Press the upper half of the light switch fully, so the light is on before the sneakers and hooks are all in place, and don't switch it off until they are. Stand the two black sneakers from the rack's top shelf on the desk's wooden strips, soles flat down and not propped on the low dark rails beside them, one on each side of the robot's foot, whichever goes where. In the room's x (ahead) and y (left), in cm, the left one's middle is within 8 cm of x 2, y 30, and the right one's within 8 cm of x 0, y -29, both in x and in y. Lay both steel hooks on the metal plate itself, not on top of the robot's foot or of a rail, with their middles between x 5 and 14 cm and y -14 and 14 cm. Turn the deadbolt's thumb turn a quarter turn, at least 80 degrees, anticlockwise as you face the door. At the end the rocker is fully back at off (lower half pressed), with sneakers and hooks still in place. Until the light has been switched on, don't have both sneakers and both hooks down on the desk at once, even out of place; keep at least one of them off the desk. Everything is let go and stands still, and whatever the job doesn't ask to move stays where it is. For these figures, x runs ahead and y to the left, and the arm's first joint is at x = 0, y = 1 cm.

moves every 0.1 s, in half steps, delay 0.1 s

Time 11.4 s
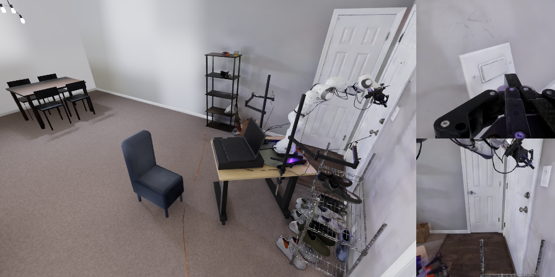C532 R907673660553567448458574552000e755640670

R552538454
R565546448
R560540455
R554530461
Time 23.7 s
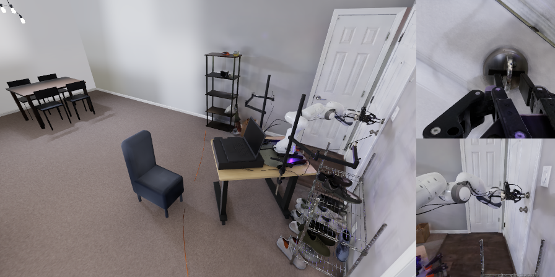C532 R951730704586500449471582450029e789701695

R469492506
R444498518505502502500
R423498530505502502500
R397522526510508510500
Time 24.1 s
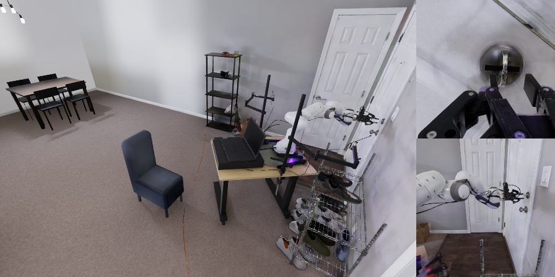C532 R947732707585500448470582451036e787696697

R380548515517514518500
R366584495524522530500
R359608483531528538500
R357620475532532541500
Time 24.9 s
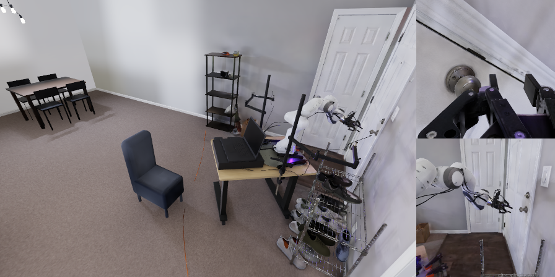C532 R915763707562538431435574482036e782682700

R380618453532532544500
R384616448531530542500
R387616446530530541500
R391616442530530541500
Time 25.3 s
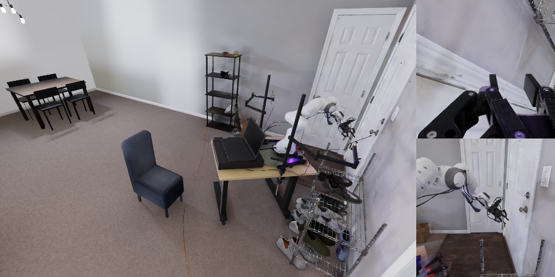C532 R894787699534563430417555508036e784682695

R396620442529530539500
R401624439529530539500
R406628436530530536500
R412630433530530536500
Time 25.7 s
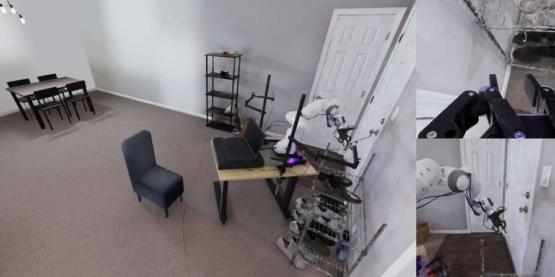C532 R880803690511575434410536526036e787684689

R415630431531530535500
R423628433529528532500
R433628434529526527500
R448624440522520520500
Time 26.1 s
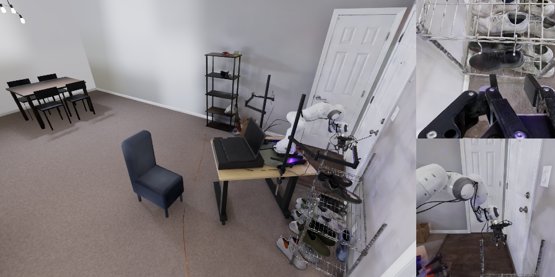C532 R864823678484581444411512544036e791691680

R460620445519516513500
R475606456515510506500
R485592465510506501500
R500568475507504496500
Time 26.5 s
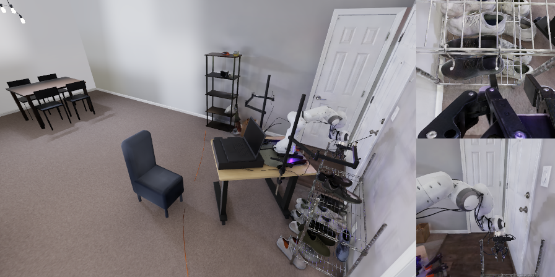C532 R853843667470583453415499552036e794701672

R510548481504502495500
R517524490503500494500
R523510496503500494500
R524502498502500492500
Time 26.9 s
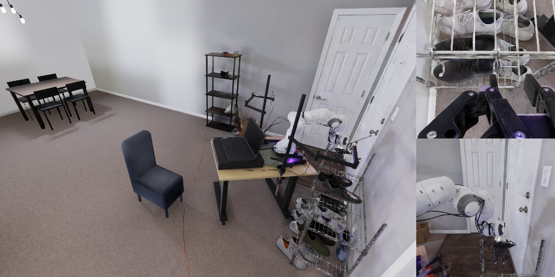C532 R851849665469583454415498553036e794706670

R524498498502500492500
R524500498502500492500
R521500497502500495500
R519498496
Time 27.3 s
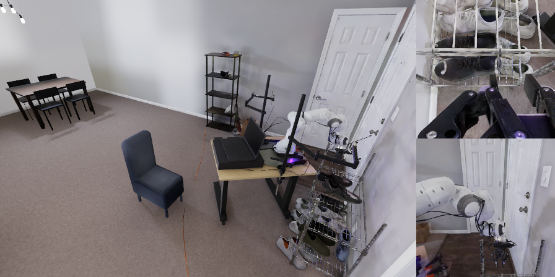C532 R852849665470584454415499553036e794706670

R511500496
R506502499
hold
hold
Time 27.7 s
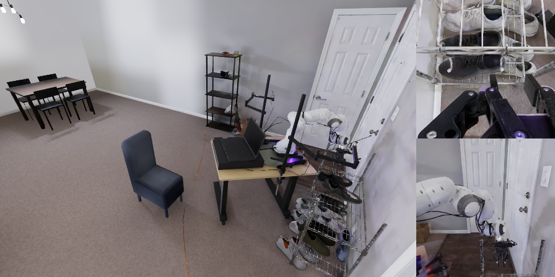C532 R854849665472584455415500553036e794706670

hold
hold
hold
hold
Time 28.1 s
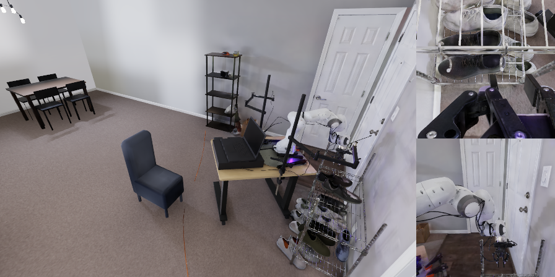C532 R854849665471584455415500553036e794708670

hold
R494520490
R487542477
R482562469
R481574462
R485570465
R490560469
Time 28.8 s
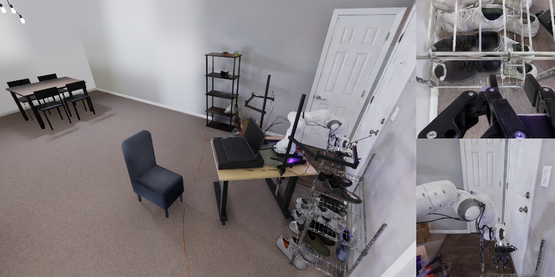C532 R851857661471584455415499553036e794712669

R495546475
R498536480
R500526484
R501522486
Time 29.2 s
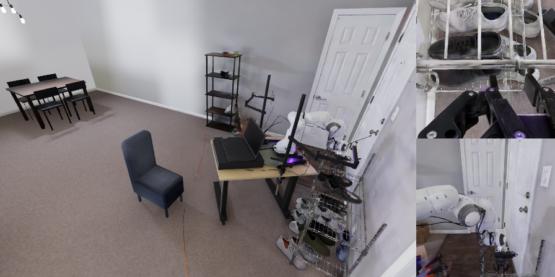C532 R848864657470584455415499553036e794717668

R502516487
R503514489
R502508492
R503506494
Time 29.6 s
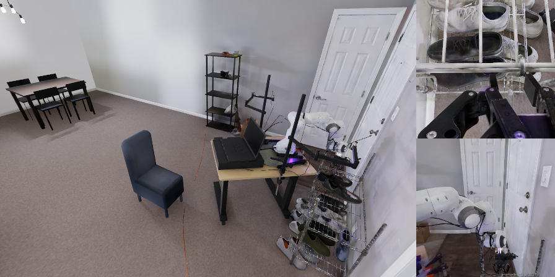C532 R848867656471584455415499553036e794719668

R504502495
R504502495
R503502496
R503502496
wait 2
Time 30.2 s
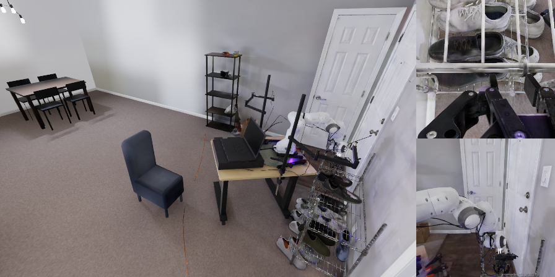C532 R848867655471584455415499553036e794720668

hold
hold
hold
hold
R500498500501500497463
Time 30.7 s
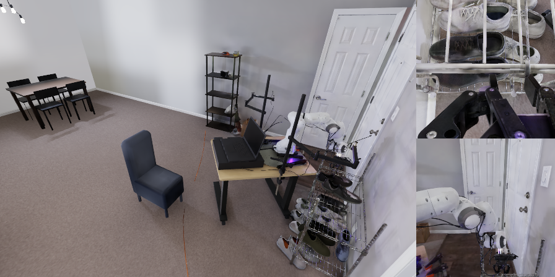C532 R849867655472584455415499552036e794720667

R500498500501500497463
R498498501500502500466
R494496501500502500475
R495496503500502500484
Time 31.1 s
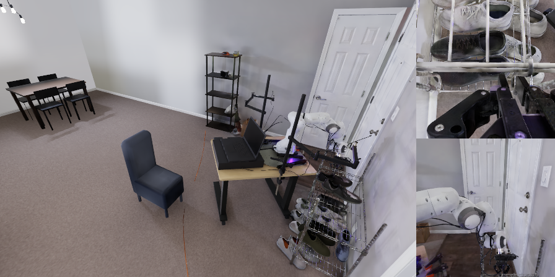C532 R849868655472585455415500552011e794720667

R495496503500502500493
R495490503500502500493
R495482503500500500494
R497472506
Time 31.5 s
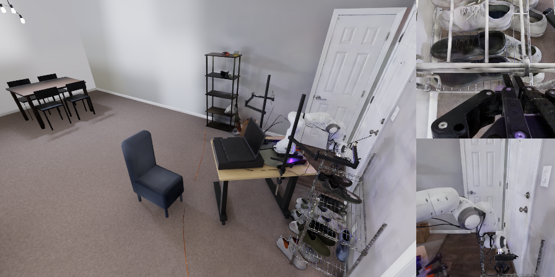C532 R849868655472585455415500553006e794720667

R498462508
R503446514
R507436521
R507434524
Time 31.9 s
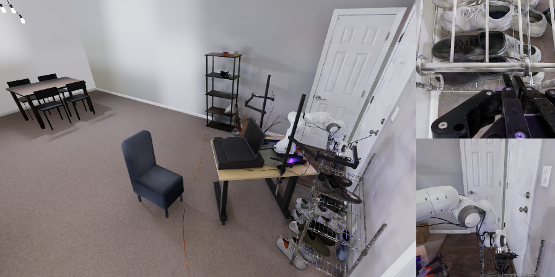C532 R850865656473585455415501552006e794717667

R502436524
R496444518
R492454514
R487464510498502505494
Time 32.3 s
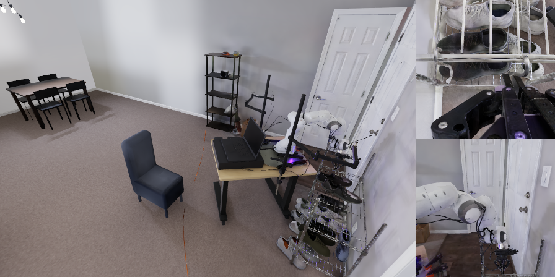C532 R853859659474586455414501552006e794713668

R486472508498502505494
R485478506498502505494
R487480505498502505494
R487480505
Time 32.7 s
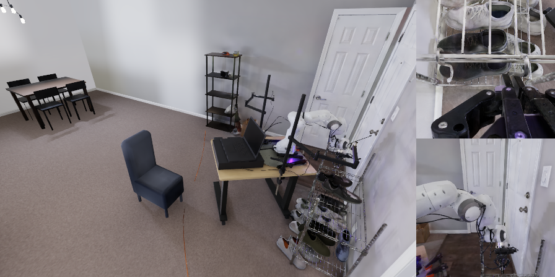C532 R853857659474586455414501551006e794711668

R490480506
R492482507
R494486506
R495492503
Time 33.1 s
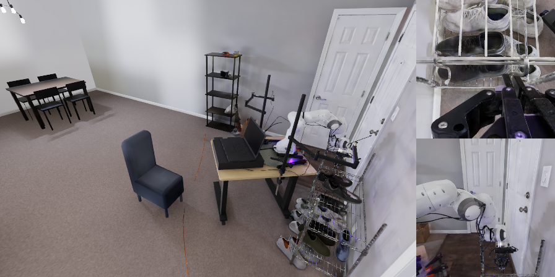C532 R852856659473585455415500552006e794710668

R497498502
R499502498
R501504497
R501504497
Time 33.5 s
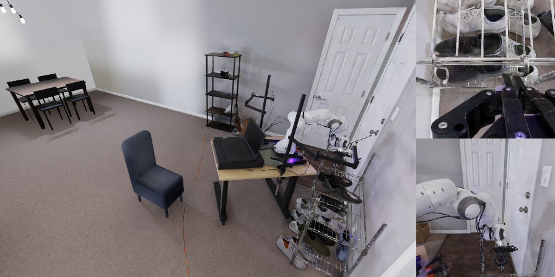C532 R851854660472585455415500553006e794708668

R503502496
R503502496
R503502498
R503502498
R503502498
R503502498
R503502498
hold
R503502501
R503502501
R497460495506496503494
R490416487511492508494
R471376477520488514494
R452348472525484520494
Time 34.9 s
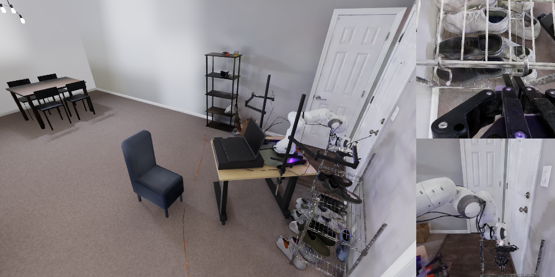C532 R852851658471585456414497550006e794705667

R420336464533480530494
R394338459537474534494
R369348454545470539494
R352360453549466542494
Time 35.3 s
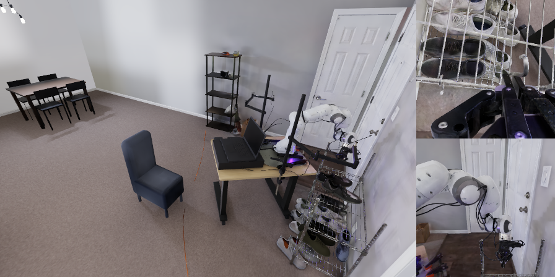C532 R845830652463587467411477539006e789686657

R340372457551464542494
R334380462550464541494
R331392473549464539494
R330398483547464538494
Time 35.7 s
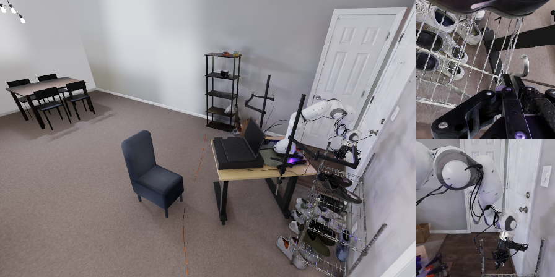C532 R821811643446583484416447512006e778667644

R330408495545464535494
R329416502544466533494
R329428511540468530494
R331436517537470530494
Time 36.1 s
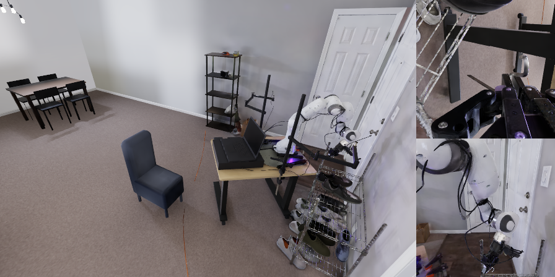C532 R800801642434575493426434488006e769658640

R335446524533472525494
R338454529532474524494
R340460533528476521494
R342464534527476519494
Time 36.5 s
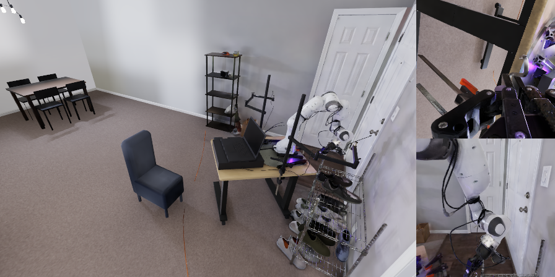C532 R772795646423564498441428464006e761651640

R344468533526478518494
R348472532526478518494
R370488525520482512494
R388504517517486506494
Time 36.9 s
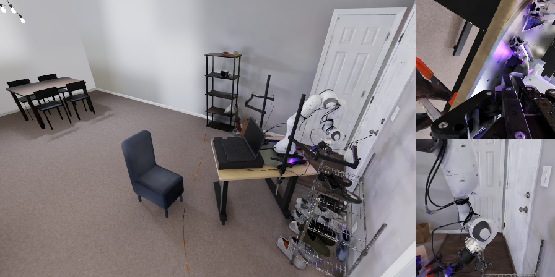C532 R751792651416554498454427450006e758647641

R417518508512490500494
R436526497505492497494
R455532489502492495494
R464534486502494495494
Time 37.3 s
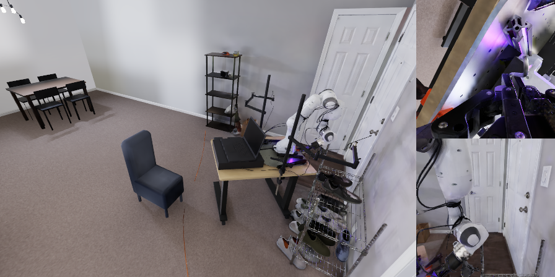C532 R736794654414551498458428444006e756647641

R473536488500494496494
R476536490500496496494
R484532493498496497494
R488528495497496495494
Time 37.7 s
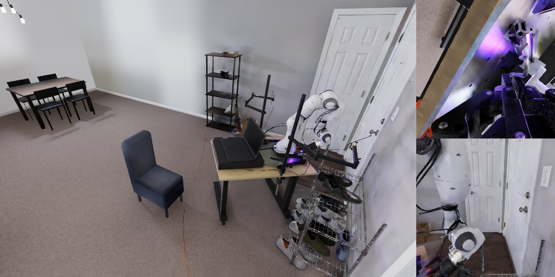C532 R732797653414552498458429443006e757648639

R497522495497496495494
R503518496495496496494
R504514495495496496494
R506514494495496496494
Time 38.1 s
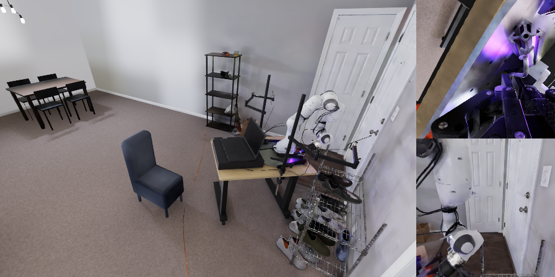C532 R730798653414552499458429443006e758649638

R506514494495496496494
R506514494495496496494
R504510495
R503506498
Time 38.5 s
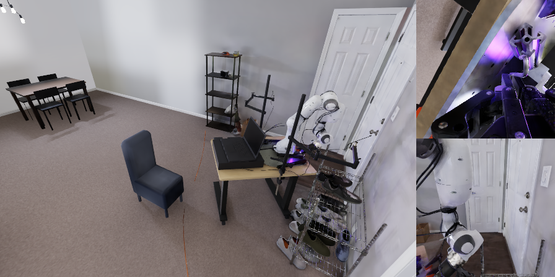C532 R731799653415553497458429443006e758649638

R502504499
hold
hold
hold
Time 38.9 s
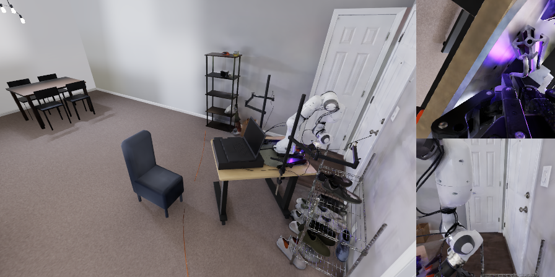C532 R731800652415553496458429443006e758650638

hold
hold
R502498499500500500514
R502498499500500500513
R503498498500500500512
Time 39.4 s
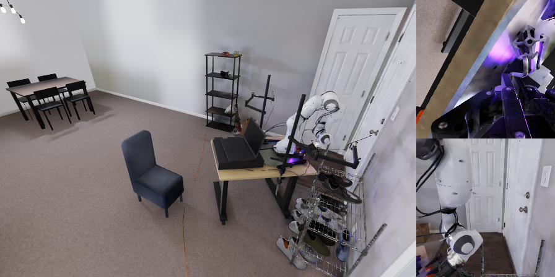C532 R731800652415553496458429443010e759650638

R504498500
R504498500
R504498500
R523478501
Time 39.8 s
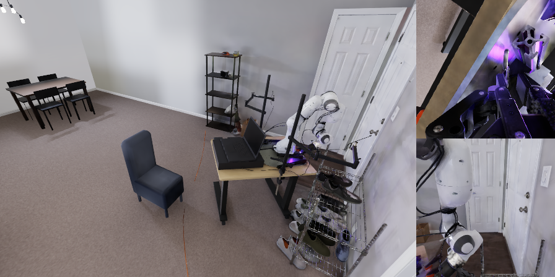C532 R731800652415553496458429443019e758649638

R539460501
R558440502
R565424502
R586422498498502497500
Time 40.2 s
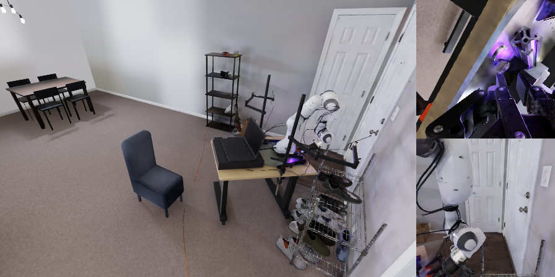C532 R738796653416553496457429445019e757647640

R603426492493506492500
R633450483485512486500
R656472476479518480500
R669494474473524476500
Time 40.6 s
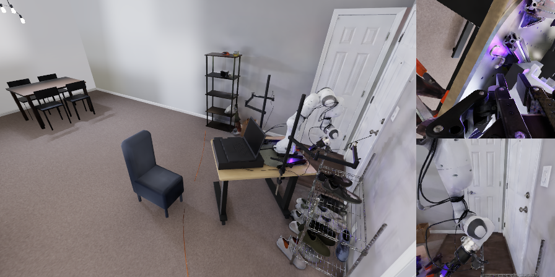C532 R754790650419559495451429450019e755644645

R672508475470528475500
R672524479467532475500
R670540485467534475500
R671556489466534473500
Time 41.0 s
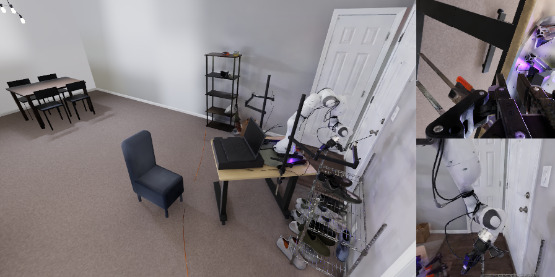C532 R781790645430571494434432469019e758646646

R671570489464534472500
R667580491463534470500
R666588494462534469500
R662596498460534470500
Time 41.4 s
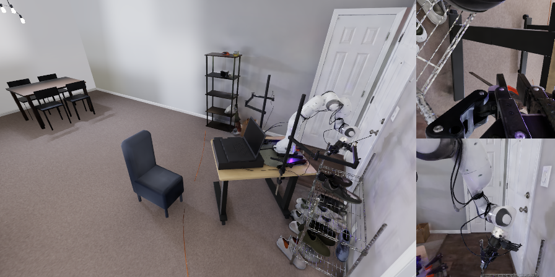C532 R806797644442581490420441493019e767654646

R659600500459534468500
R654608505459536468500
R650612510458536466500
R645618513458536466500
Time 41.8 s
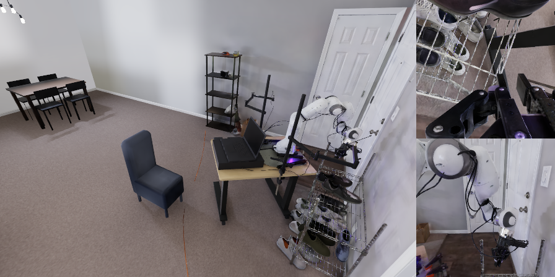C532 R832812645456588480411460521019e779667650

R641624515457536464500
R636628518457534464500
R633632517457534464500
R627630518464530469500
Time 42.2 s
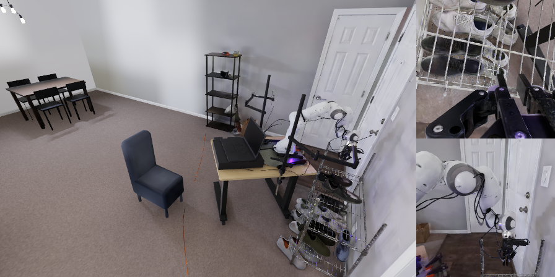C532 R852827649468589467411484542019e789684659

R622626516469526474500
R605610512480518484500
R588594506486512492500
R566572499494508497500
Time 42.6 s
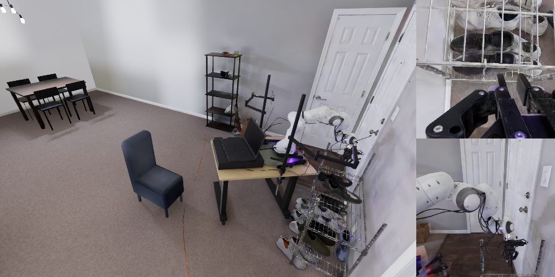C532 R866840653475588460413498549019e794702667

R548556496497508499500
R527538492498506501500
R512526493501506502500
R502518495502504503500
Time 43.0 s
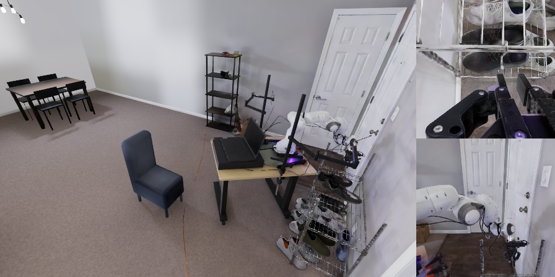C532 R874847653477587457414503551019e794718670

R494512494503504505500
R491510496503504505500
R488510495504504507500
R489510497503502505500
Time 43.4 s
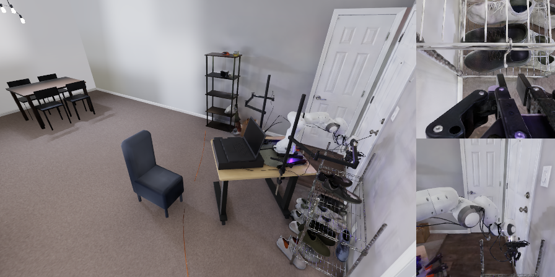C532 R874848653476587457415502552019e794720670

R494508497
R495506496
R498502497
hold
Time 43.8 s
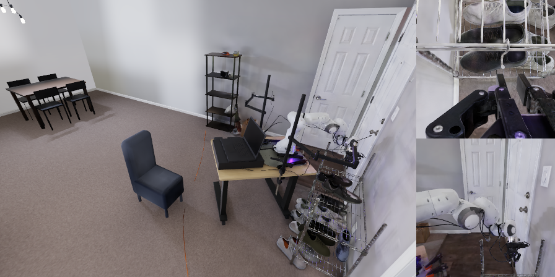C532 R873849653475587458415500552019e793722670

hold
hold
hold
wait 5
R491524489500500500520
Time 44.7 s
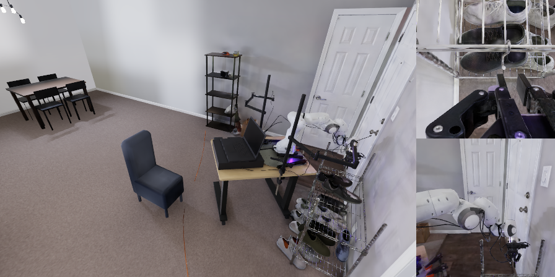C532 R873849653475587459415500552019e793723670

R484550475500500500520
R477574463500500500517
R477592455499500498509
R489584460
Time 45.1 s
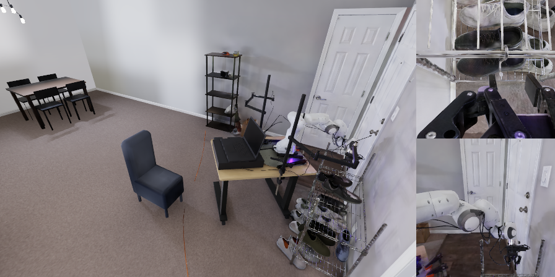C532 R870854650472587459415498553039e793725669

R498570469
R506552478502498495500
R512538484502498495500
R514528488502498495500
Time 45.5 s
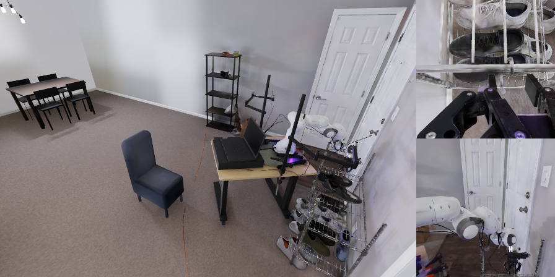C532 R866864646472587459416498554039e791733667

R512524489502498495500
R511518491
R510514494
R511512496
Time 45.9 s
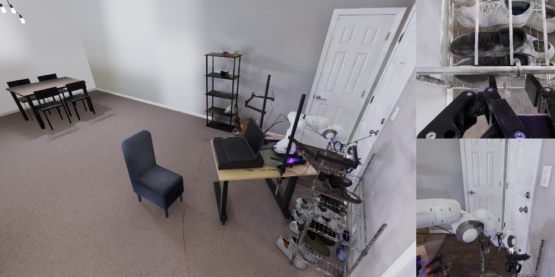C532 R867866645472587459415498553039e790736667

R510510497
R509510495
R507510496
R507510496
